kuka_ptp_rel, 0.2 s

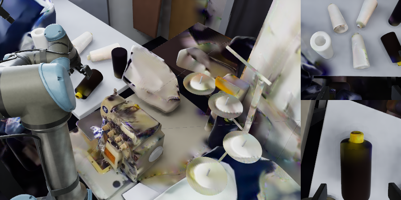R joints -35 -110 -99 -47 79 -146, 520 125 157, 27 10 -96, -33 94 0, 88. L joints -45 -54 -110 -86 73 40, 371 365 415, 45 -1 -89, 2 -100 3, 87. Camera 49 -720 1014, 51 43 -74, 69 -73 5

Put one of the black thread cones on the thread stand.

R: PTP_REL {A1 -0.05, A2 -0.17, A3 0.11, A4 0.24, A5 0.06, A6 0.06}
